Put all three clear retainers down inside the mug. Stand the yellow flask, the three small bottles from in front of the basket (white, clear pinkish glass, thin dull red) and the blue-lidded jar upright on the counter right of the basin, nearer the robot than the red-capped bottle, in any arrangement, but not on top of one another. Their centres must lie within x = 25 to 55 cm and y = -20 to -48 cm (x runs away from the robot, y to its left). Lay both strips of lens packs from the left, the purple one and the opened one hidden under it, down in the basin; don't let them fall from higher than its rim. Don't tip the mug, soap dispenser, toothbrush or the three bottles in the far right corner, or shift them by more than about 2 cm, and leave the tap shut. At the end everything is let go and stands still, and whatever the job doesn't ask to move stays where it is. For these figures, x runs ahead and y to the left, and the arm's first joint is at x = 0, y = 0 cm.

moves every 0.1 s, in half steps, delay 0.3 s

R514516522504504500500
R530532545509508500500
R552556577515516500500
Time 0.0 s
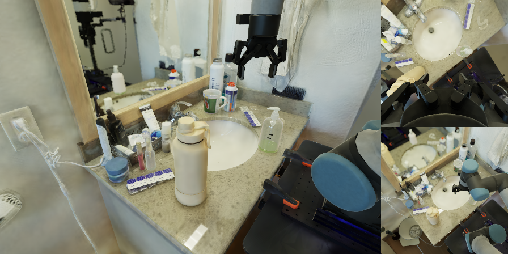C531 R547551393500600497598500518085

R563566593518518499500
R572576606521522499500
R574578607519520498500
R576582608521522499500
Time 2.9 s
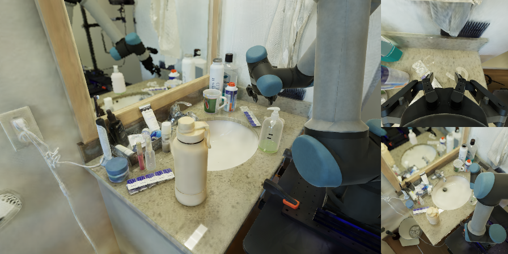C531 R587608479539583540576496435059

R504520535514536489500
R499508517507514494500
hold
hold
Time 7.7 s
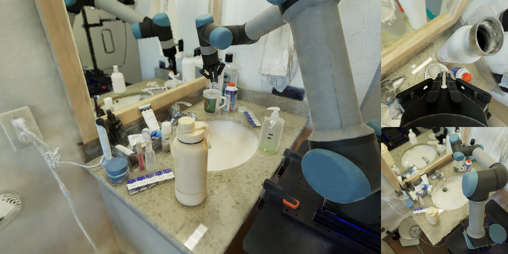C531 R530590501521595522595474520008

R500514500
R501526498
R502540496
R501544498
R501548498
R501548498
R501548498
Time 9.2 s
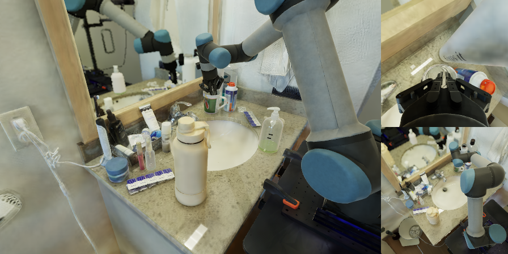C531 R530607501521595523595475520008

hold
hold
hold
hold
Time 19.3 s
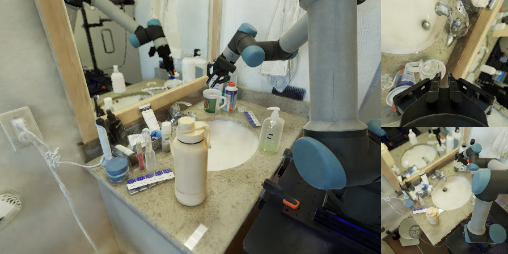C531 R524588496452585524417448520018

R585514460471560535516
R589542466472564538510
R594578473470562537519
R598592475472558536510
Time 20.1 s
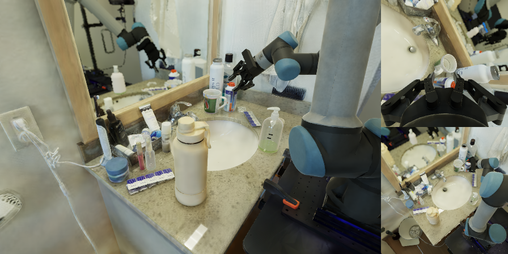C531 R550589483440571537483443581054

R549566527471556533510
R543558531470562537500
R532550539469564538508
R530548545469564538500
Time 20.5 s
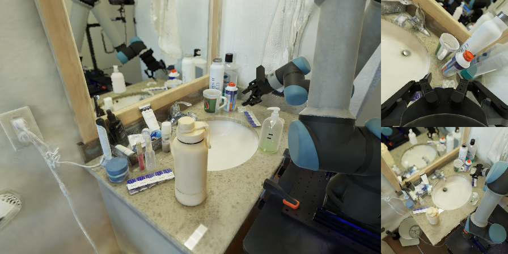C531 R566608484441565548529462588069

R524540549471560535507
R518534550474556532500
R509518533484534519500
R503508517494514508500
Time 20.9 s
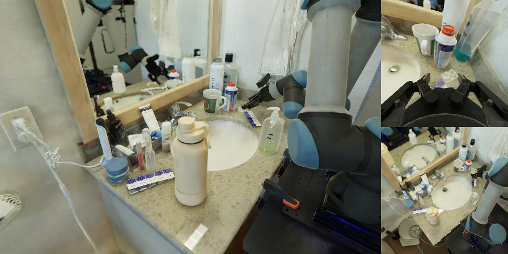C531 R570616491446562557564486576077

hold
hold
hold
hold
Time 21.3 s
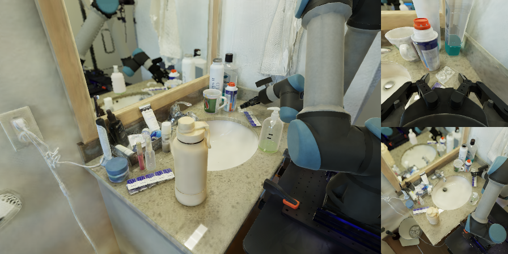C531 R572619496451562561578501562080

R500512513
R497526525
R494532526
R493528519
R498522510
R500518509
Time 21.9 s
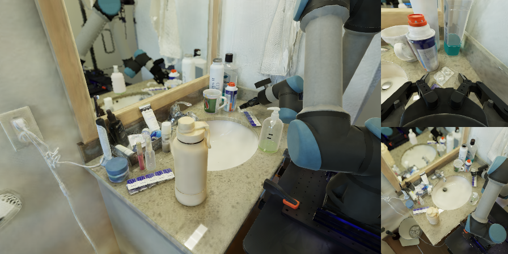C531 R572622498451561562578500562080

R507510510
R513504510
R517500510
R517500510
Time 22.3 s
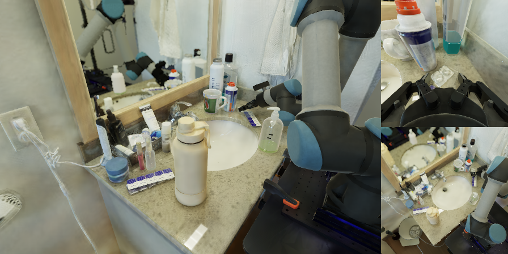C531 R571626500451562561578500562080

R516500512
R516500512
R510500507
R505500503
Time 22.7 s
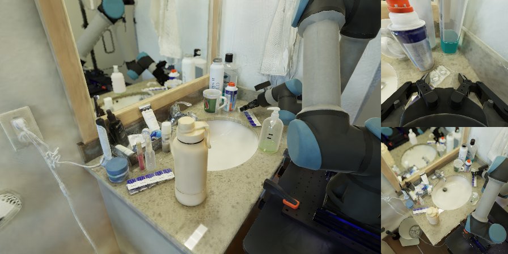C531 R574626502451562561578500562080

hold
hold
hold
hold
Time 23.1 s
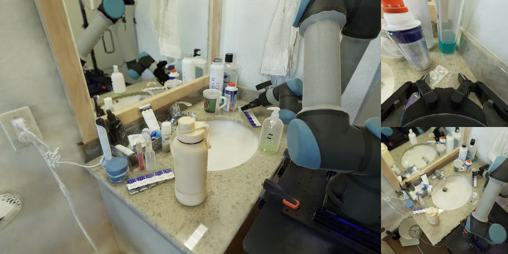C531 R575626503451561562578500562080

R502474490
R505448480
R520440461504488482495
R534454450511478463495
R551474438516464441487
R557486434519462436492
R560494433519458431484
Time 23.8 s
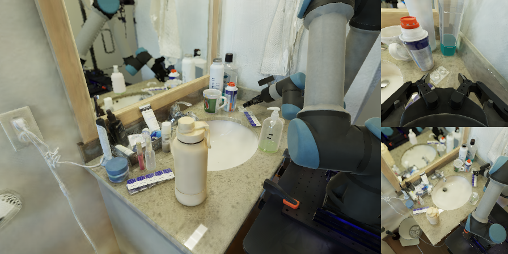C531 R577619499452564560576495565077

R557494434520458432491
R547494440519460436485
R538494447517464440493
R523496464503452451493
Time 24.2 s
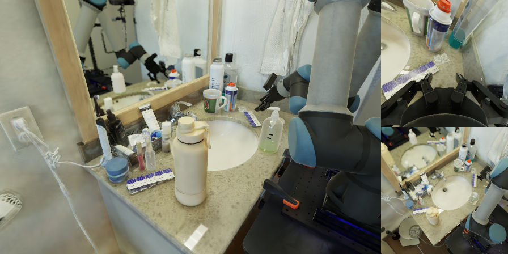C531 R587616487465574558549462578062

R512498475488438459500
R506496483478428466500
R506496483478430466500
R507494485478430466500
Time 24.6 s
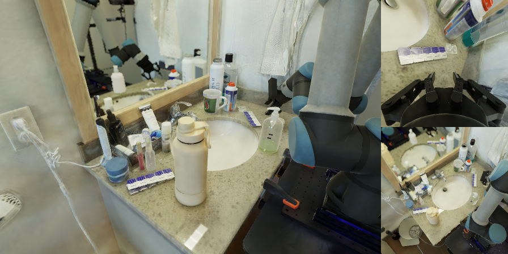C531 R594616478477581554509446584051

R504494486477430465500
R504494486477430465500
R504496486477430465500
R503496488477430465500
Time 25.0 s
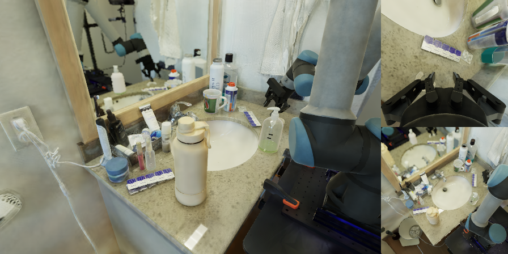C531 R595617475476592530460463584050

R501496489477428465500
R501496489477428465495
R501498489476428467495
R501498489476430467495
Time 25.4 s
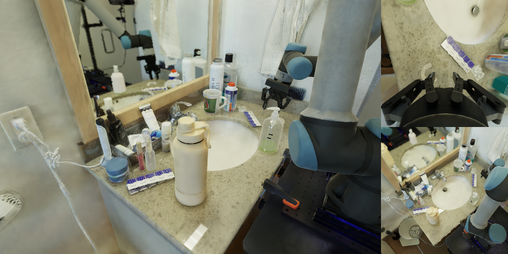C531 R596616472489599507422487561050

R498498490476430467500
R498498490477430465500
R500498491477428465500
R500500491475428464500
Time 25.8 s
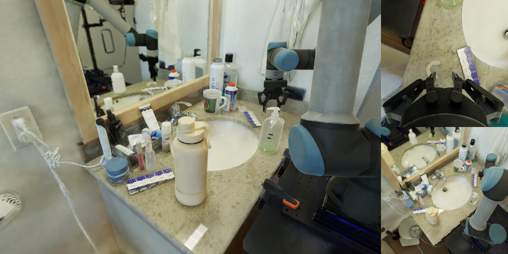C531 R596616470511599491403513521046

R499500493474430466500
R499500493474430466500
R501498494476430467500
R501498494477428465500
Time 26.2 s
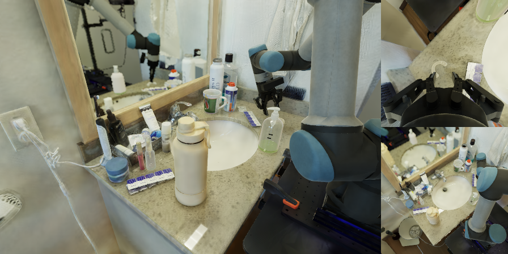C531 R596616468538592487409534474045

R499500493477430465500
R498502490474428466495
R498502490474428466495
R497504483458440472493
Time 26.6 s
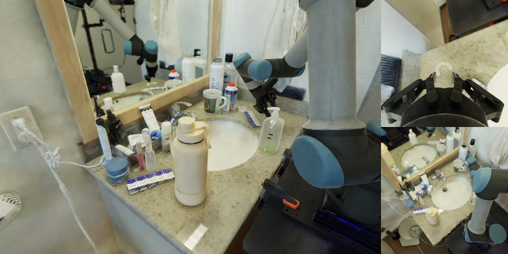C531 R597616467561579496439543433045

R496506476444456474500
R496510471430466474495
R498512471431464472500
R499508484457476482500
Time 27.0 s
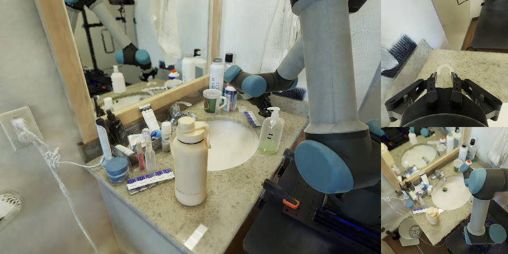C531 R596616465574567508480534408039

R498502495482490492500
hold
hold
hold
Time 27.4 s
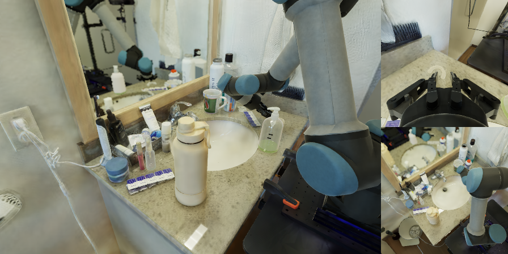C531 R596618460582557500500500400036

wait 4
R518506499500502500500
R538512498500506500500
R547518498500508500500
R541520497500508500500
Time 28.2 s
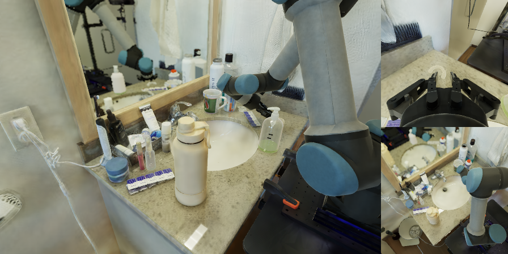C531 R596618461582557500500500400036

R525520498
R515522496
R506522496
R504522495
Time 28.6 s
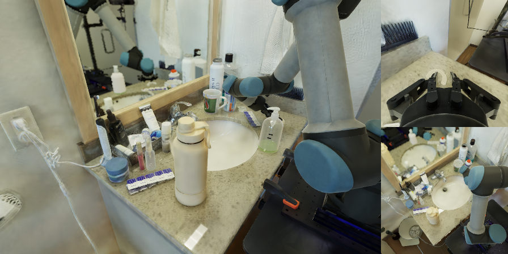C531 R603620461582557497496501400036

R503514497499500502494
R505506498499500502494
R503502497500502500484
R503500497498502499490
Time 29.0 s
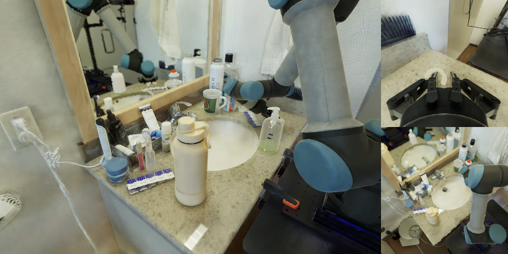C531 R604624461582557496495501400035

R501498498500500500471
R501498498500500500481
R500498500500500500482
R501498498500502500493
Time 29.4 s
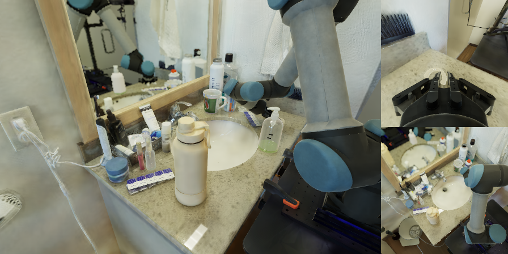C531 R604625461582557496495500400019

R500500500500500500493
R500498500500500500493
hold
hold
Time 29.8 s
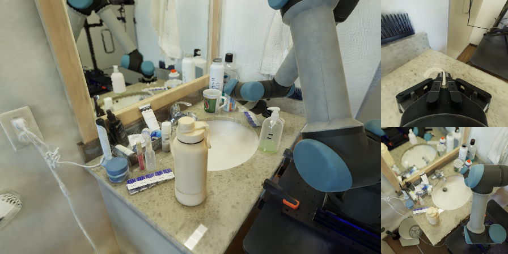C531 R604624460582557496495500400008

hold
hold
R497474501
R495448502
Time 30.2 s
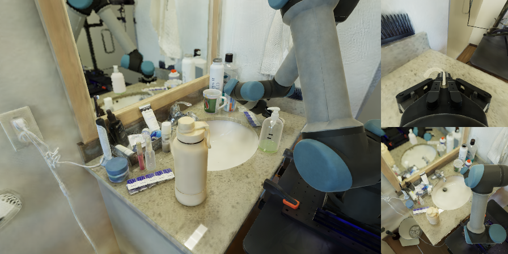C531 R604624460582557496495500400008

R473434505493490501493
R453438507486480502493
R410450513472462507493
R383456519467452509493
R370450528460444510493
